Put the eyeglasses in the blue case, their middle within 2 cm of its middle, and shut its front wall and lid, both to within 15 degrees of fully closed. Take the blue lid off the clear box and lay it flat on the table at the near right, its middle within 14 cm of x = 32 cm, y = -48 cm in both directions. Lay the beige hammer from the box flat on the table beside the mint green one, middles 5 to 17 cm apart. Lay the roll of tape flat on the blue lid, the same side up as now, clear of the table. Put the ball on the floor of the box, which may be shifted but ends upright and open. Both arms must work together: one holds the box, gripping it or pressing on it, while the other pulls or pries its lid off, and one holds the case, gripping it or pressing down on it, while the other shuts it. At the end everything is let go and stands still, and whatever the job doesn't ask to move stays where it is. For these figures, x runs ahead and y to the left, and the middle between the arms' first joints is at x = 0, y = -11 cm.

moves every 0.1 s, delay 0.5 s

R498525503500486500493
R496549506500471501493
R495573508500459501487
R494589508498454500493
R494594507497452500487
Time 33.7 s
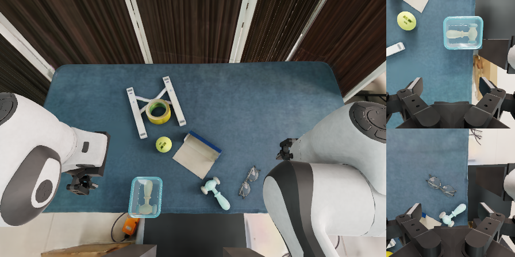C567 R555644277501600499496499400085e550558159 L430642280500600500498500400085e425558161

R493593508497451500493
R494591509497451499487
R495590510498451499493
R498565507498466499494
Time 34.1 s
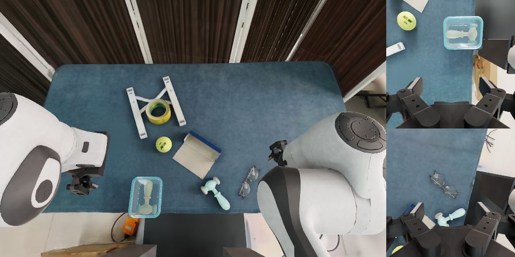C567 R554658279500600502529502404071e553556166 L430642280500600500498500400085e425558161

R500542503497480498500
R502520501498491498500
R501505503499496499500
R501499504
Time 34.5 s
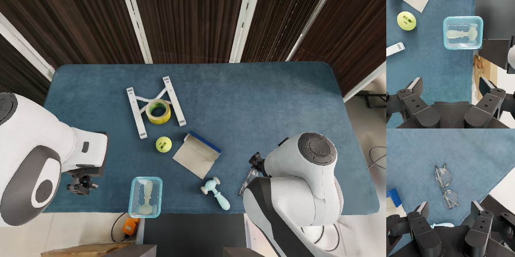C567 R551680282499600502567503426061e556551182 L430642280500600500498500400085e425558161

R501499503
hold
R501502499
R501502498
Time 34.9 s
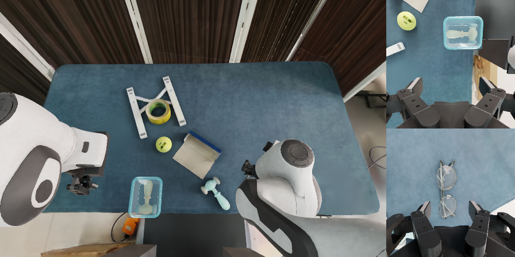C567 R551694282499600500581500442058e555550199 L430642280500600500498500400085e425558161

R501502498
R501502498
R500502499
hold
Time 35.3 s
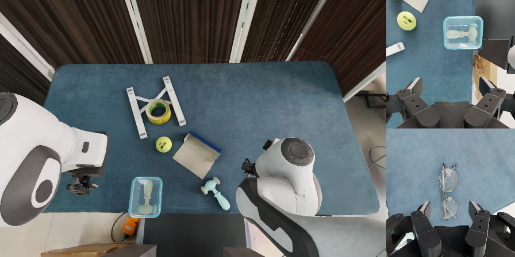C567 R551693283500600501582501443058e555550199 L430642280500600500498500400085e425558161

hold
hold
R500514500
R499526501
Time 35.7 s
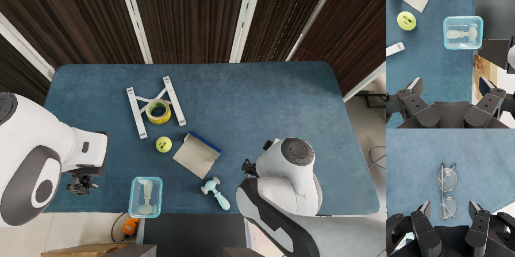C567 R551693283500600500583500444058e555550199 L430642280500600500498500400085e425558161

R499537502
R499544502
R499542501
R499537501
R500529503
R499523505
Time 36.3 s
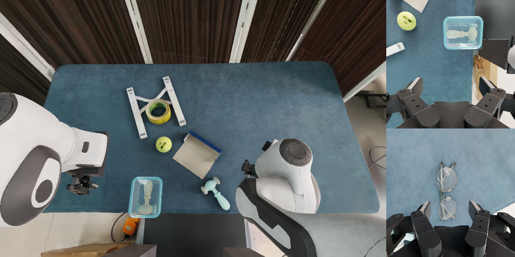C567 R551696283500600499583500444058e554550203 L430642280500600500498500400085e425558161

R498516506
R497513506
R496508506
R497504505
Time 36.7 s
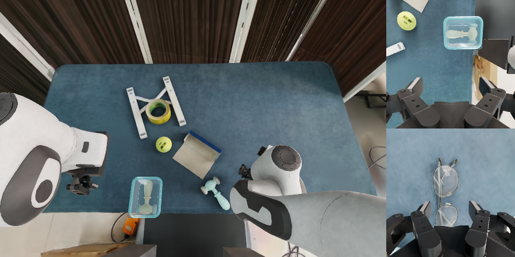C567 R551708281500600498583499445058e551553217 L430642280500600500498500400085e425558161

R497501505
R498500504
R498499504502501501500
R498499504
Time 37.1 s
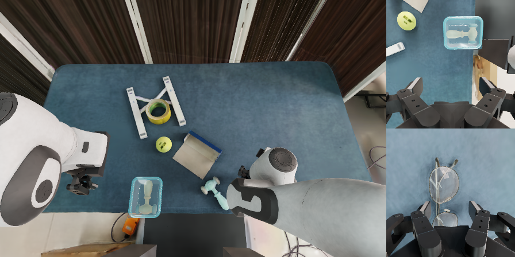C567 R551713282501600498583498445058e549555224 L430642280500600500498500400085e425558161

R499500503
hold
hold
hold
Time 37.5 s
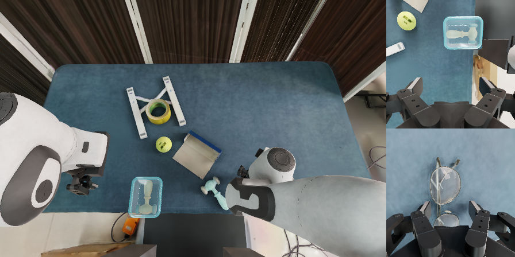C567 R551714282501600498583498445058e548555225 L430642280500600500498500400085e425558161

hold
hold
hold
hold
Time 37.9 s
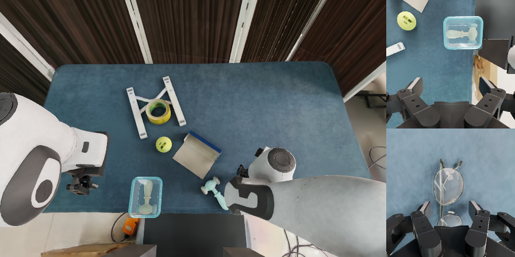C567 R550714283500600499583500444058e548555225 L430642280500600500498500400085e425558161

R499500500500500500460
R499500500500500500460
R499500500500500500460
R499500500500500500460
R500500500500501500472
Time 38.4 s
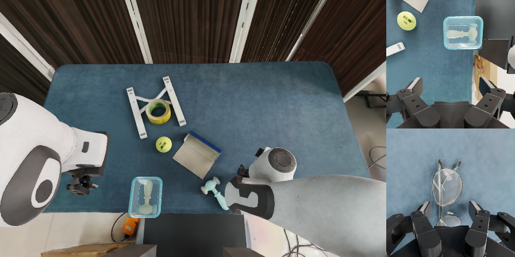C567 R551714283500600499583500444058e548556226 L430642280500600500498500400085e425558161

R500500500500501500473
R500500500500500500473
hold
hold
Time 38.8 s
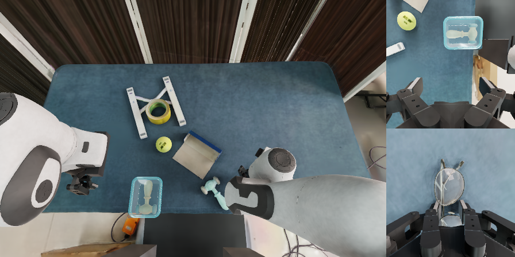C567 R551714283500600499583500444027e548556226 L430642280500600500498500400085e425558161

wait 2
R500478500
R500456500
R499435500
R497419499
R486422500505492499490
R478432501507484497490
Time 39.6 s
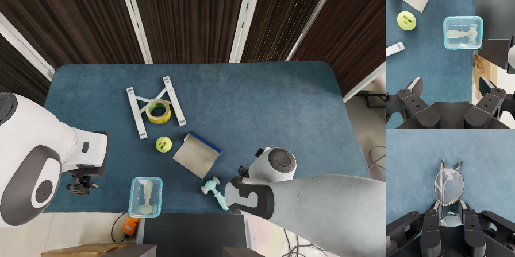C567 R551714283500600499583500444027e548555224 L430642280500600500498500400085e425558161

R461456505509470493490
R446477507510460489490
R435493510509451484490
R431501514508447481490
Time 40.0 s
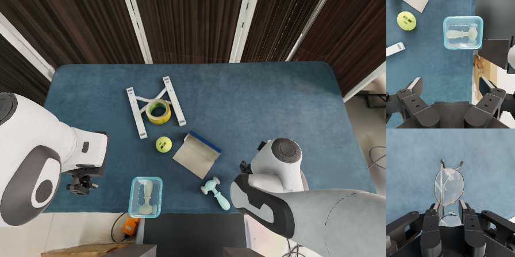C567 R550701285500600498584499446027e552552212 L430642280500600500498500400085e425558161

R432504519507446479490
R433504527506447477490
R434504532504448475490
R433504536503449473490
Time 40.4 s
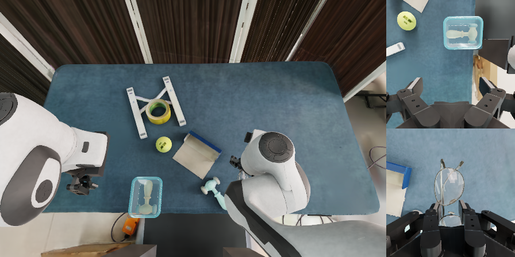C567 R538686290506599509596497473027e554550197 L430642280500600500498500400085e425558161

R442508536502455472490
R451511537502460473490
R475522536502473480490
R496531536501484486490
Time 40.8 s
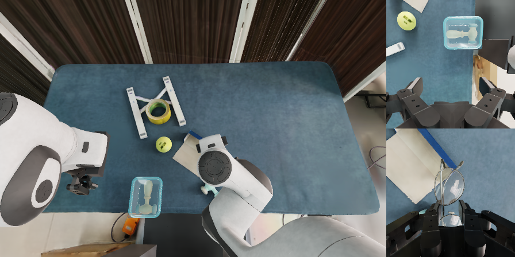C567 R516686293517595525593477529027e547550203 L430642280500600500498500400085e425558161

R509524529501493492490
R514513523502498495490
R512500518503500497490
R510492514505500498490
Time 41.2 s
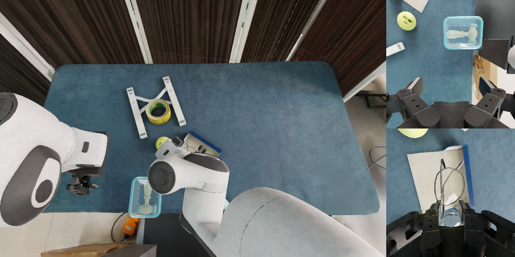C567 R496689300525590537562456566027e539553215 L430642280500600500498500400085e425558161

R509489512505500498490
R509489511505500498490
R509490509504501498490
R508492505503501498490
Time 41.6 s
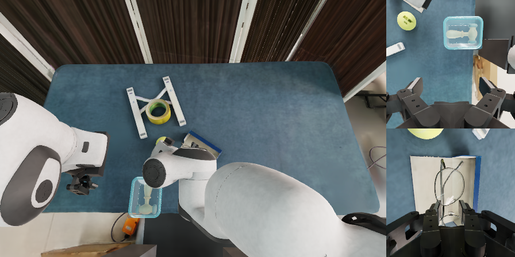C567 R495699305528589537552454572027e534558226 L430642280500600500498500400085e425558161

R505494502
R503496499
R501498498
R501500497
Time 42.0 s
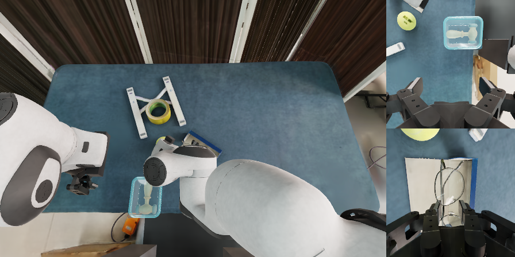C567 R495698307528588539551452572027e534558227 L430642280500600500498500400085e425558161

R500501496
R500501496
R500501496
R500501497
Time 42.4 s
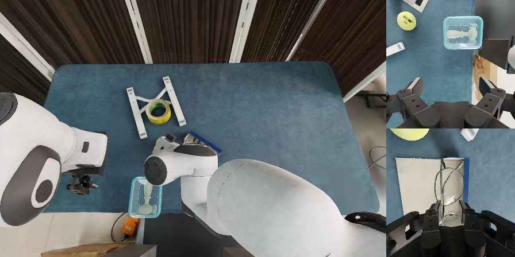C567 R497696309529587540550450570027e534558226 L430642280500600500498500400085e425558161

R499500497
R499500498
hold
hold
hold
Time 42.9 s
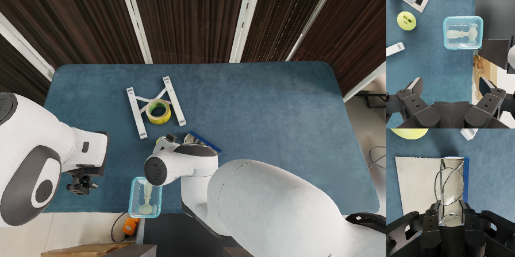C567 R497696309530587540550450570027e534558226 L430642280500600500498500400085e425558161

hold
R500506504
R501511507
R504522512
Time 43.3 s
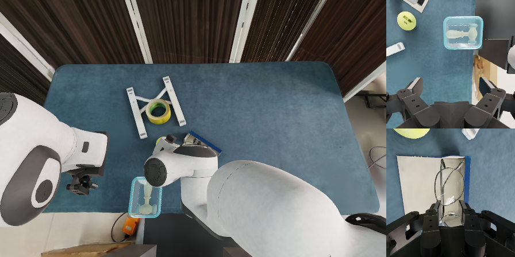C567 R497696308530587540550450570027e534558226 L430642280500600500498500400085e425558161

R508532517
R509538519
R506539521
R503536521498500502490
R500532521498499502490
R499527519
R499523517
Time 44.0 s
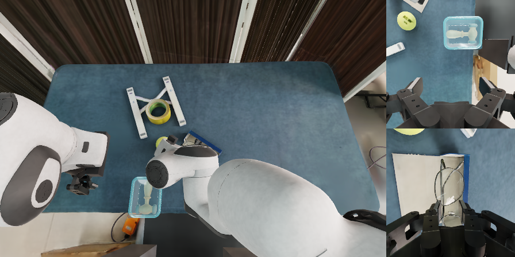C567 R499699309531586542550448570027e534558228 L430642280500600500498500400085e425558161

R498518515
R497514513
R496512511
R496511510
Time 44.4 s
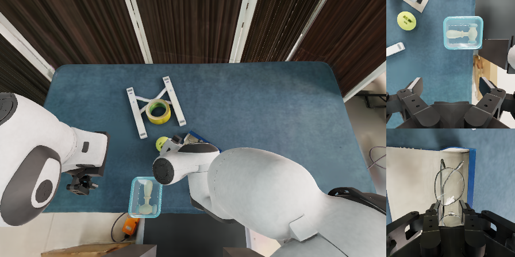C567 R502706312531586541550449570027e532562234 L430642280500600500498500400085e425558161

R497511510499500503514
R497511510499500502507
R498510509499500502507
R499509507
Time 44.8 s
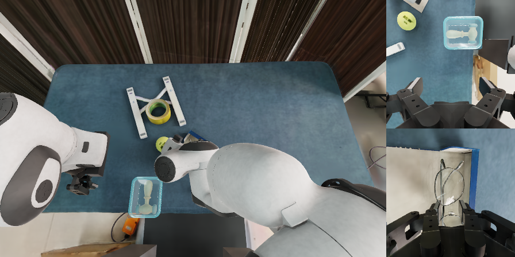C567 R502708313531586541549449570027e531564237 L430642280500600500498500400085e425558161

R499506504
R499502501
hold
hold
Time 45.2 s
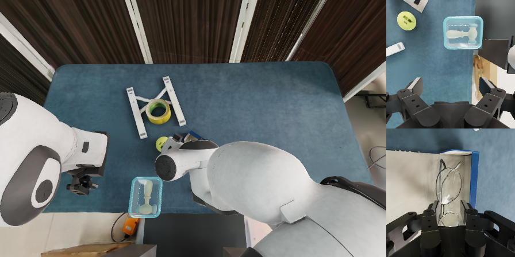C567 R501709314530586541550450570034e531564238 L430642280500600500498500400085e425558161

hold
hold
hold
hold
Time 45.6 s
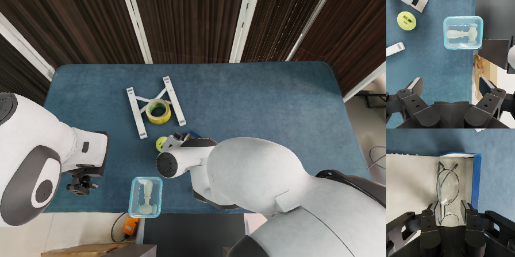C567 R501711316529587540551451571034e531566240 L430642280500600500498500400085e425558161

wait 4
R496488494 L493509494503487492494
R492477489 L485518489505474484494
R487460481 L479526491506463476489
R484445473 L475531493506459472494
R490431470500501499500 L476532496504457470488
R498423470500502498500 L478532498502457469493
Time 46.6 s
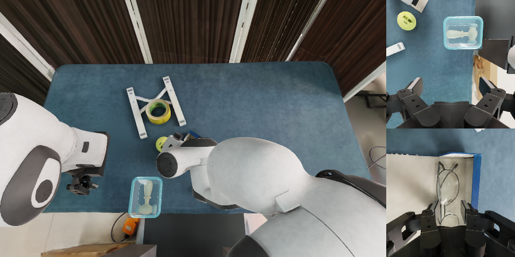C567 R501711316529587540551451571034e531566239 L430642280500600500499500400085e425559161

R501438464502516506500 L480531498498458468488
R502457459503530514500 L480531498495459467494
R499479452503542520508 L478533495491461466489
R497494449502550523508 L476534493488462465494
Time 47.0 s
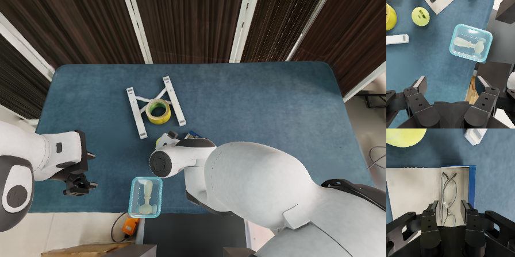C567 R495703314527588540552452570034e532562234 L423648280521598507532500405073e425560159

R494500448501554524512 L474536487485464464489
R491501449500556524505 L473536482483467463494
R490500451500557523509 L474535474480470462489
R490498452500558522500 L473533471478472460494
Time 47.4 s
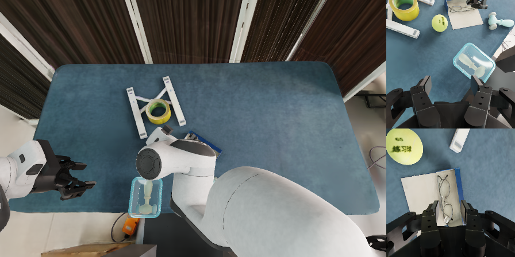C567 R491686309524589539568456558034e536555220 L417656278546586521565483426060e424560159

R492497454499555519508 L472529470478477462489
R493497455498551517500 L471528470478480464495
R495497459498546514505 L471528472479485469492
R496497461498542512500 L473528473480489472500
